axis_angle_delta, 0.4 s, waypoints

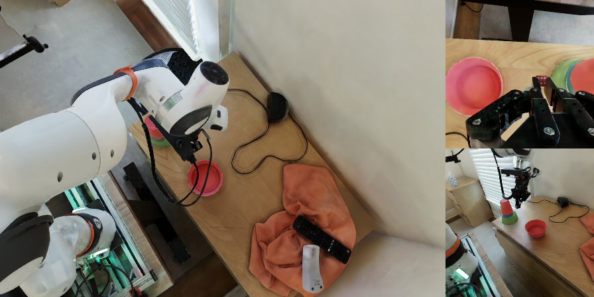R 381 70 139, -45 -7 -89, -13 99 -2, 14. Camera 408 -140 1065, 9 14 -99, 85 -53 0

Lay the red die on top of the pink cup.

position: -1.6 6.2 5.7; rotation: 0.58 0.61 -0.53 1.7; gripper: 0.0
